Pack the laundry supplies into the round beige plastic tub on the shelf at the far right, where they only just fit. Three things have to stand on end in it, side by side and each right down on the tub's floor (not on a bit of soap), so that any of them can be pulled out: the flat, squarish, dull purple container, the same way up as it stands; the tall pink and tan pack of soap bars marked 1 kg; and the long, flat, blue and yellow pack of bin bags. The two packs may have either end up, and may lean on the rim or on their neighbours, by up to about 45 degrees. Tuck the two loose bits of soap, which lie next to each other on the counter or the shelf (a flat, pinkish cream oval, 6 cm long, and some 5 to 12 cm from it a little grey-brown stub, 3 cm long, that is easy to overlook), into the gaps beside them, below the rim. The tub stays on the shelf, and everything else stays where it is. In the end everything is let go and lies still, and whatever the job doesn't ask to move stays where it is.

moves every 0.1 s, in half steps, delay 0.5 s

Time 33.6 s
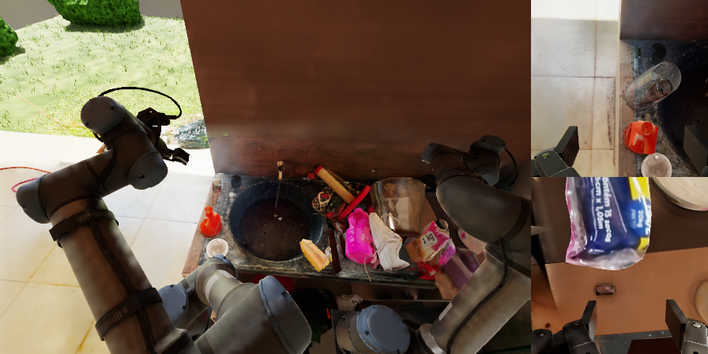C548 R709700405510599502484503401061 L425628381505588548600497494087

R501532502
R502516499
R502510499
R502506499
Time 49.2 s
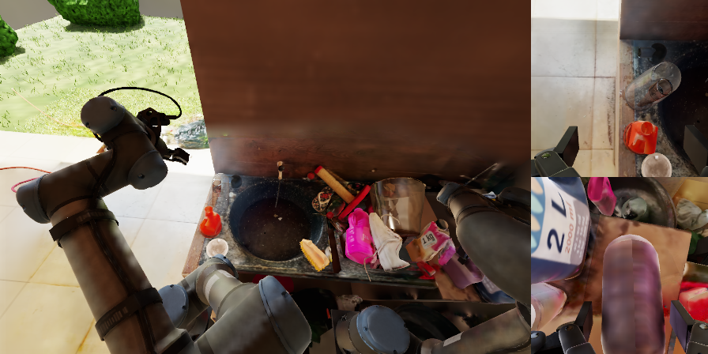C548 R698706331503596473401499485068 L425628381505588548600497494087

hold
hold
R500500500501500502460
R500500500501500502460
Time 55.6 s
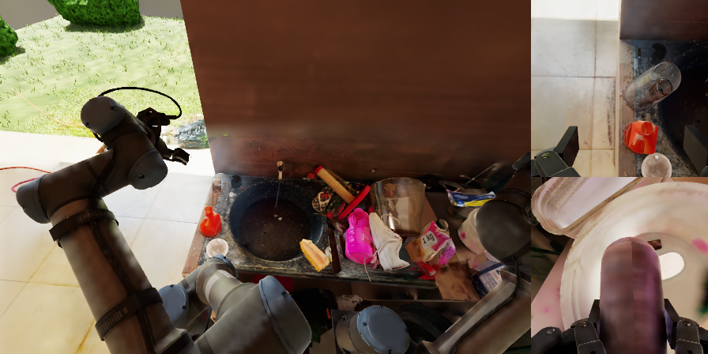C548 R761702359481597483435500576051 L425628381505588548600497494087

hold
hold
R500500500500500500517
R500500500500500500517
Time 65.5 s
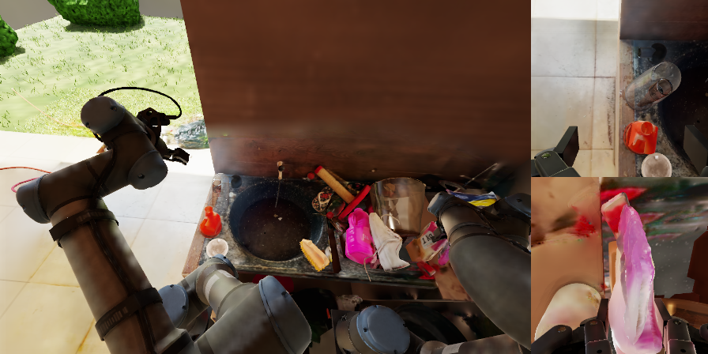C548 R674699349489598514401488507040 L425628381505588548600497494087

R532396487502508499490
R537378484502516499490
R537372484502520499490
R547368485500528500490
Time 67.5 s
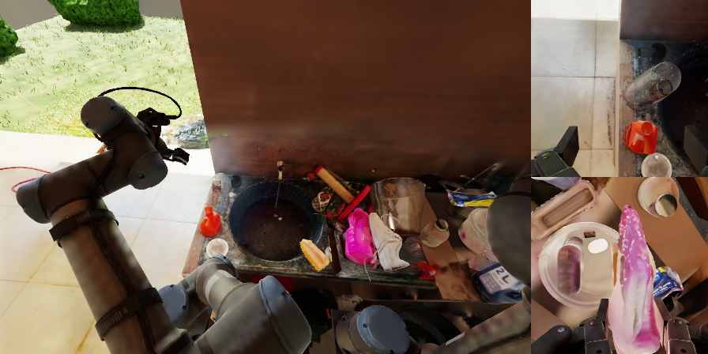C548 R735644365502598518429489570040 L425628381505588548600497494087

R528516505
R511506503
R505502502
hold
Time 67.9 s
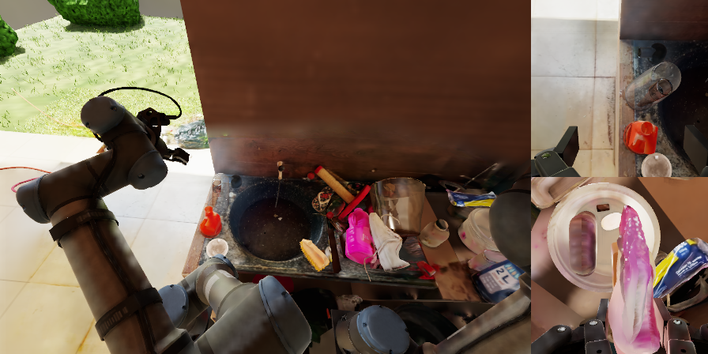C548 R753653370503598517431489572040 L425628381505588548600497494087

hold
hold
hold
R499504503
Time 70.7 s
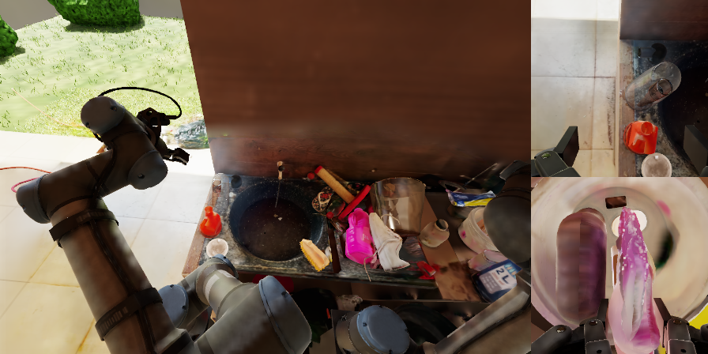C548 R758692372504599516430491571040 L425628381505588548600497494087

R500498500500500500507
R500498500500500500507
hold
hold
hold
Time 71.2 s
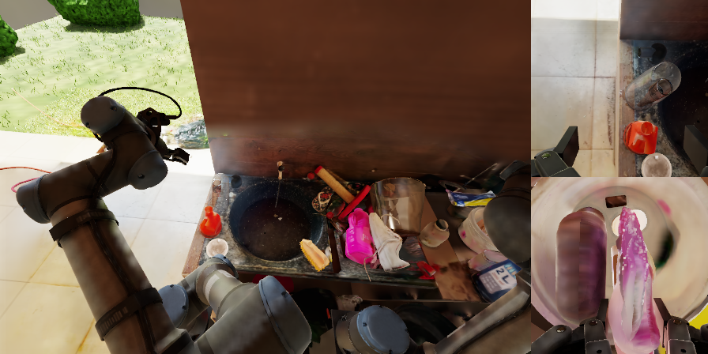C548 R758693372504599516430491571040 L425628381505588548600497494087

hold
hold
hold
hold
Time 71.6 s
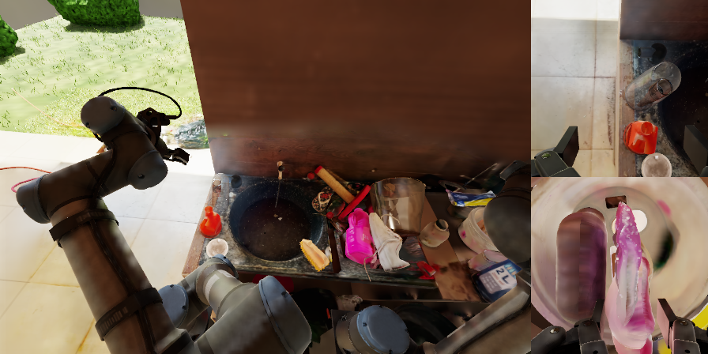C548 R758692371504599516430491571047 L425628381505588548600497494087

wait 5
R499500498
R499498498500500500509
R500498500500500500509
R500498500500500500509
hold
hold
hold
hold
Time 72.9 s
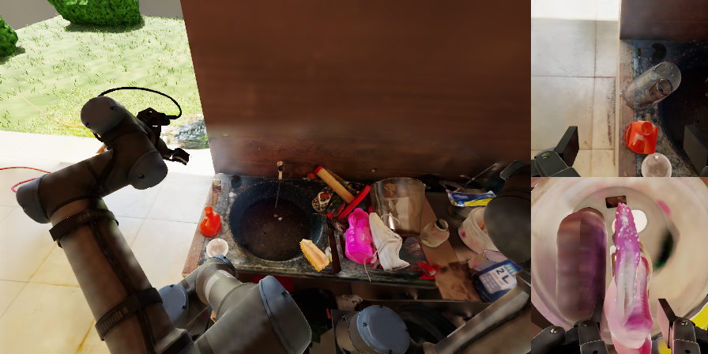C548 R758692371504599516430491571051 L425628381505588548600497494087

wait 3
R499492498
R500482496
R499458494
R500440491
R499414489
R498400488
R498394488
R499398489
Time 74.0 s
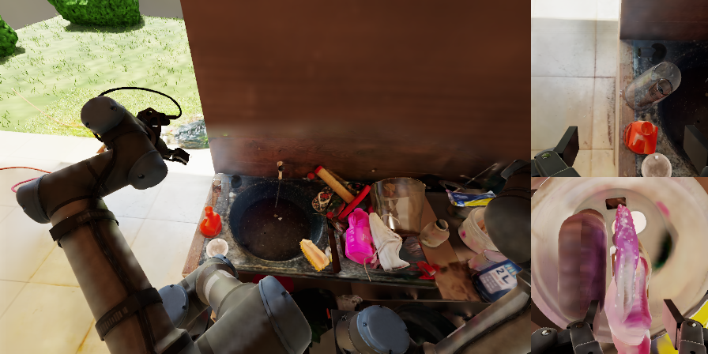C548 R757690371504599516430491571056 L425628381505588548600497494087

R500424491
R500446496
R499478498
R501488502
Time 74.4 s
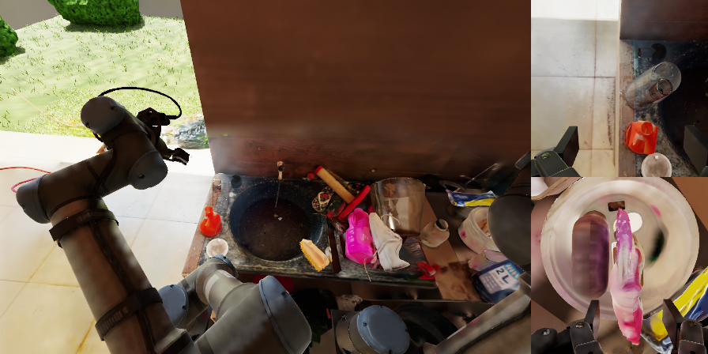C548 R757676369504599516430491571056 L425628381505588548600497494087

hold
hold
hold
hold
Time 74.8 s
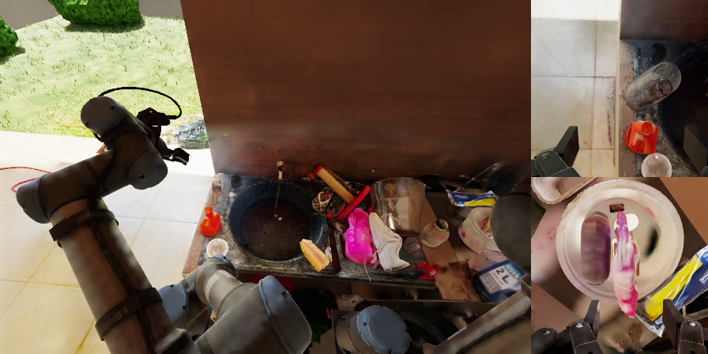C548 R757663367504599516430491571056 L425628381505588548600497494087

R492504507502502499532
R486508512502506499532
R468518529504514495531
R457520543507520492518
R441534559508532486500
R437538568511540482500
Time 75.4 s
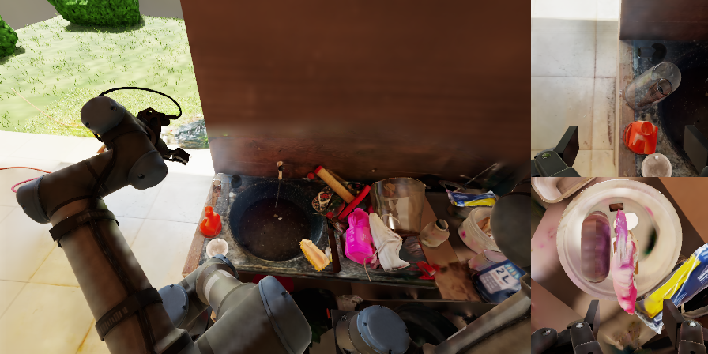C548 R757662367504599516430491571056 L425628381505588548600497494087

R431548576513550479500
R431550576515556473500
R428552575513564470500
R430552575511568466500
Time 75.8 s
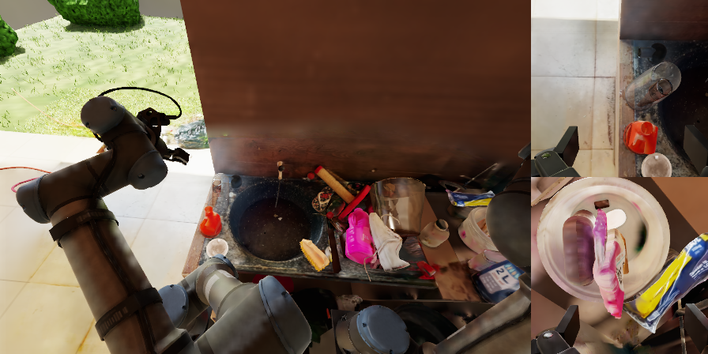C548 R751666373509598519437491577087 L425628381505588548600497494087

R437554571509566467500
R444558564507560468500
R461558552504548475500
R470560545503540480500
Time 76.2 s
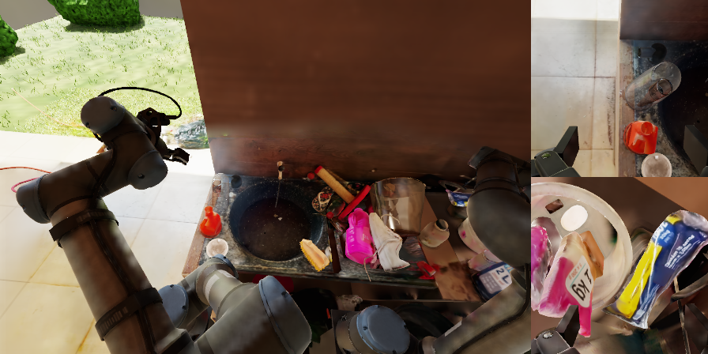C548 R739674387528594521462491592087 L425628381505588548600497494087

R491552528500526488500
R500546521500516491500
R511532507498506497500
R512524505
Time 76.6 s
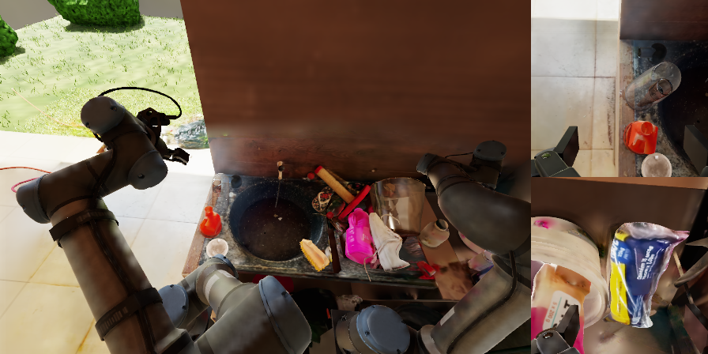C548 R728684399553584510499489599087 L425628381505588548600497494087

R509510500
R504506500
hold
hold
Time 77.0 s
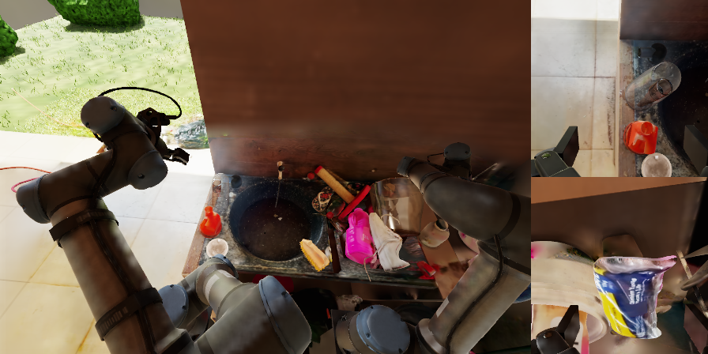C548 R726693404560580501514488598087 L425628381505588548600497494087

R501504502499500503500
R504506502497500506500
R508516502494500510500
R515522503491500512500
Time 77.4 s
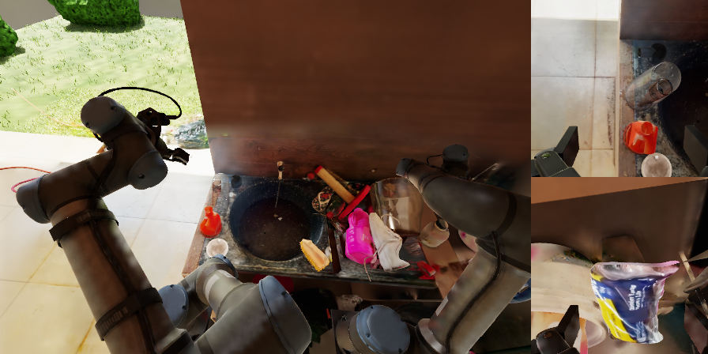C548 R727695404560580501514489598087 L425628381505588548600497494087

R522536502493500511500
R528542500493500508500
R526546497
R525540500
R518530499
R513524499
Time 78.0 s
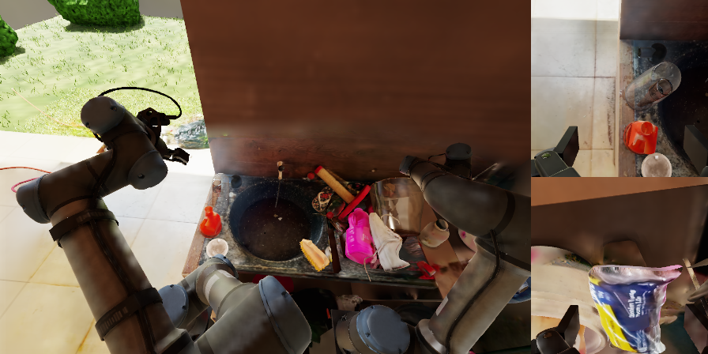C548 R729698405555583498515493599087 L425628381505588548600497494087

R508514498
R504510500
R503504501
hold
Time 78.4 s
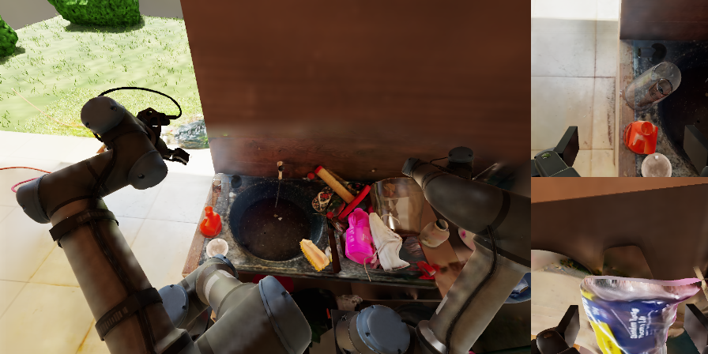C548 R734705405553585496515496599087 L425628381505588548600497494087

hold
hold
hold
R500500500500500500460
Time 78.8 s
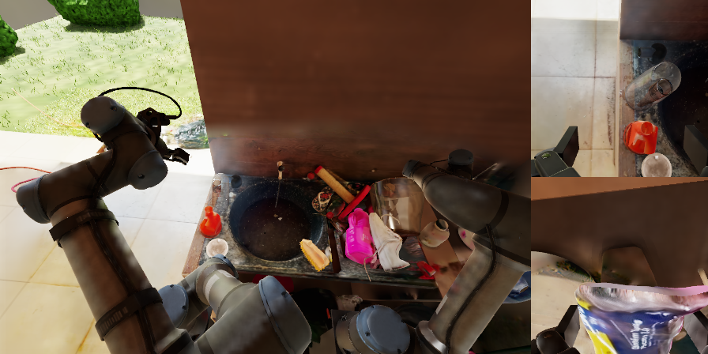C548 R735708404553585496515496599087 L425628381505588548600497494087

R500500500500500500460
R500500500500500500460
R499500498500500500460
R499500498500500500460
R499500498500500500460
hold
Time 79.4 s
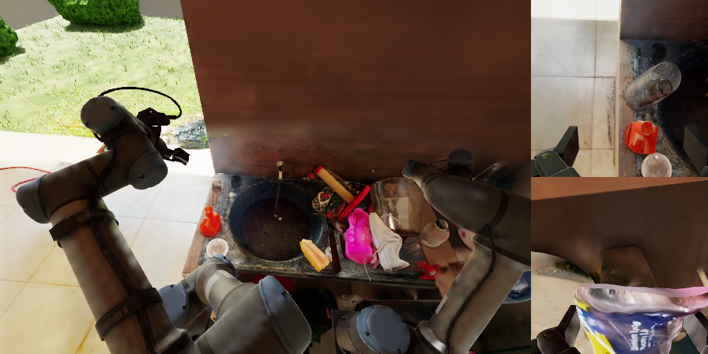C548 R735708405553585496515496599081 L425628381505588548600497494087

hold
hold
hold
hold
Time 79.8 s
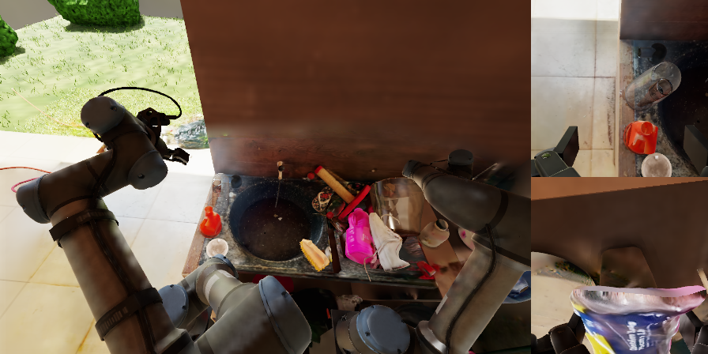C548 R735708405553585496515496599076 L425628381505588548600497494087

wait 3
R501496502
R501492502
R500476500
R501460502500498500490
R502438499493492499490
R503428498488486500490
R502414492478476498490
R503408489474470499490
R503408485465462499490
R502410483461460499490
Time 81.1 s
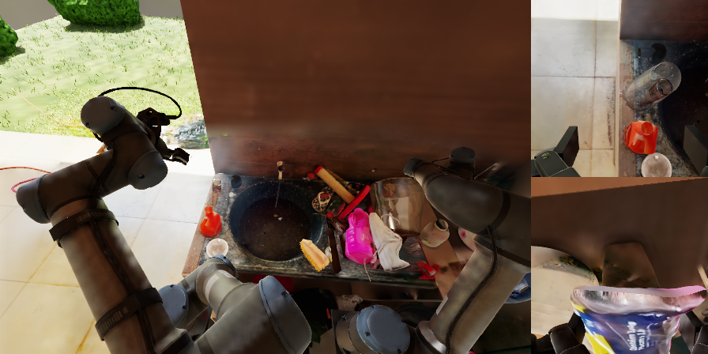C548 R735704404553585495514497599076 L425628381505588548600497494087

R502414483458456499490
R503416480458456499490
R503424477458456503490
R502428476456456504490
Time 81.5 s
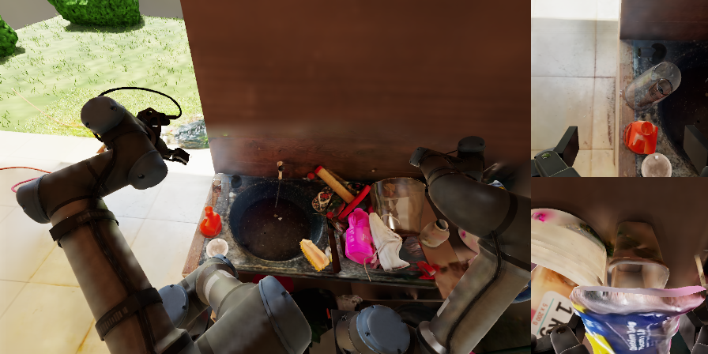C548 R735690402553584492499511599076 L425628381505588548600497494087

R504436475456456507490
R505440472456456507490
R504448470454458508490
R505450468454458508490
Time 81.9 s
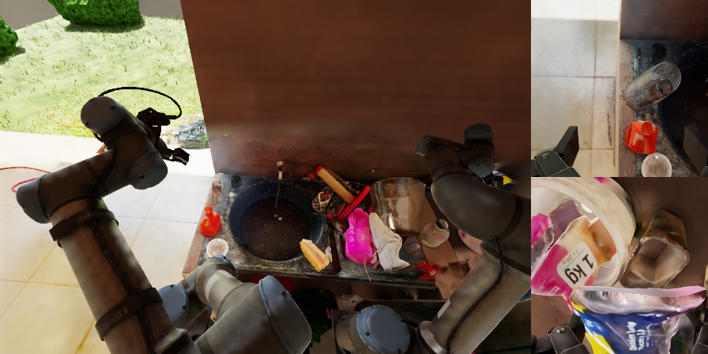C548 R735674398556581484470539587076 L425628381505588548600497494087

R505452468454458508490
R504452470455458510490
R506454469455458510490
R505454472455458510490
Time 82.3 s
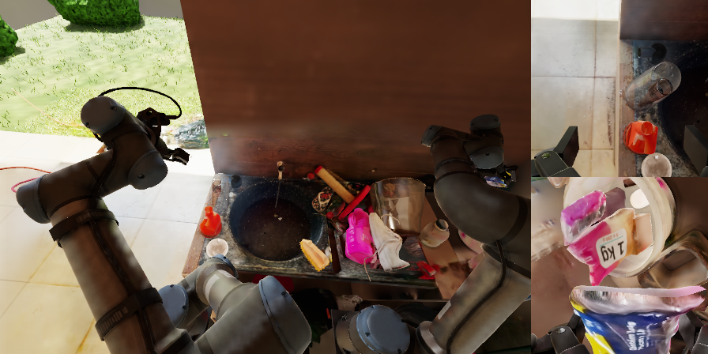C548 R735665393557579478449556565076 L425628381505588548600497494087

R507460471453460511490
R507464471454462512490
R509472472453462515490
R509476472453462515490
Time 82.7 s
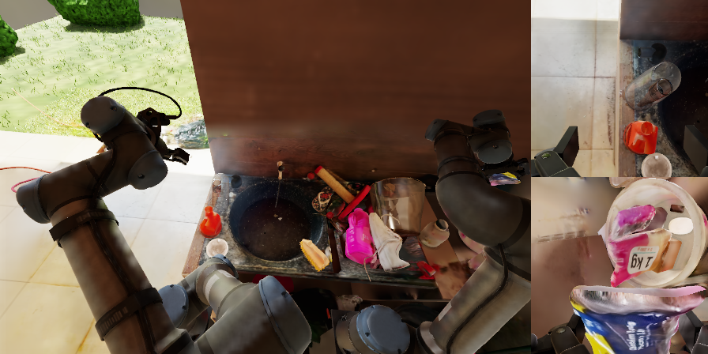C548 R736658387559575470432566531076 L425628381505588548600497494087

R512480472452464516490
R511482475453466518490
R514486476453468518490
R517492477454466517490
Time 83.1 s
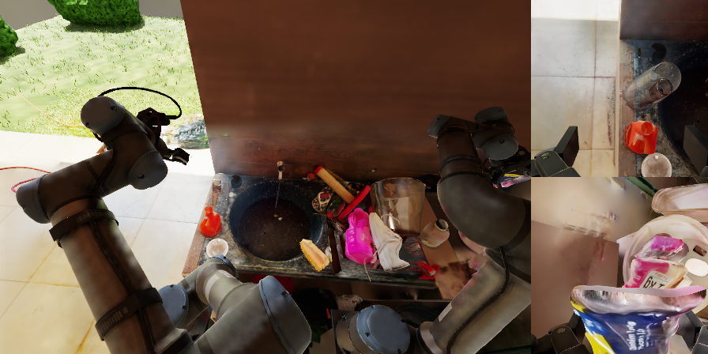C548 R737651382562570464423564493076 L425628381505588548600497494087

R524498477461472513490
R529504481466476513490
R531504485475484509490
R529508490482486508490
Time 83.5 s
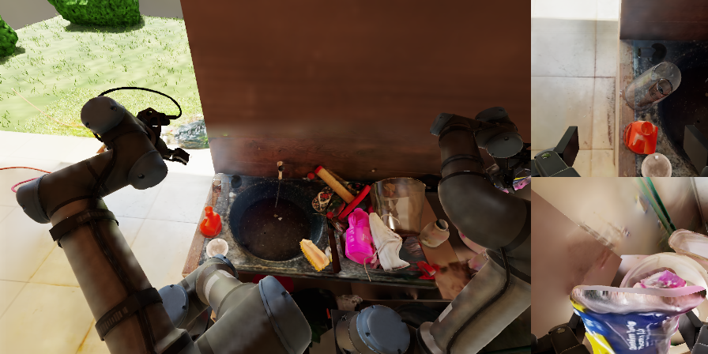C548 R738648377563566458422548459076 L425628381505588548600497494087

R527508494492492502490
R524508498
R513506499
R507504501
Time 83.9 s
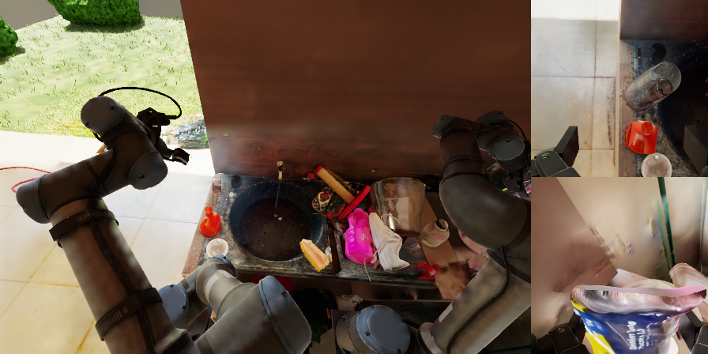C548 R742648373564561454428528437075 L425628381505588548600497494087

hold
hold
R501504502
R501510502501500497490
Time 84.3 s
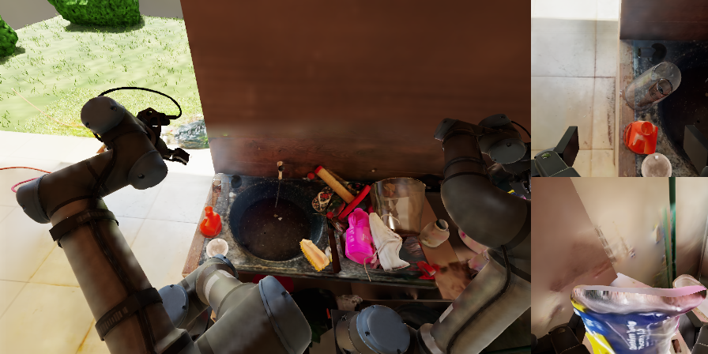C548 R746650372565560453430522432075 L425628381505588548600497494087

R501528502503500494490
R501542502505502493490
R500560500503502494490
R500568500
R500584500
R503586501
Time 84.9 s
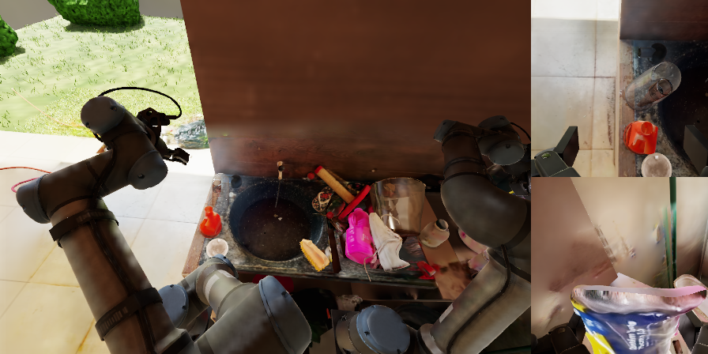C548 R746651372565560454431523432075 L425628381505588548600497494087

R503586501
R502586499
R502576496502500499490
R504568495503500501490
